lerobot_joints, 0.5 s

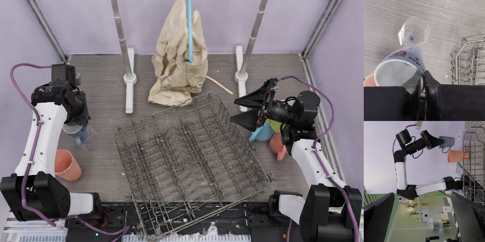R joints -7 65 34 30 -74 91, 254 -158 298, 37 93 -1, -3 1 -100, 88. L joints 3 77 74 -63 -6 -7, 275 339 200, 39 13 -91, 22 -97 -5, 6. Camera -167 -4 977, 49 1 -87, -1 -100 -2
{"right_j1.pos": -6.6, "right_j2.pos": 64.6, "right_j3.pos": 34.2, "right_j4.pos": 29.7, "right_j5.pos": -73.9, "right_j6.pos": 90.8, "right_grip.pos": 99, "left_j1.pos": 3.2, "left_j2.pos": 77.0, "left_j3.pos": 74.0, "left_j4.pos": -63.2, "left_j5.pos": -6.0, "left_j6.pos": -6.7, "left_grip.pos": 7}

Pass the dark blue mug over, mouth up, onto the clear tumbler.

{"right_j1.pos": -6.6, "right_j2.pos": 64.6, "right_j3.pos": 34.2, "right_j4.pos": 29.8, "right_j5.pos": -73.9, "right_j6.pos": 90.8, "right_grip.pos": 100, "left_j1.pos": 4.0, "left_j2.pos": 85.7, "left_j3.pos": 81.4, "left_j4.pos": -63.9, "left_j5.pos": -7.2, "left_j6.pos": -5.6, "left_grip.pos": 0}
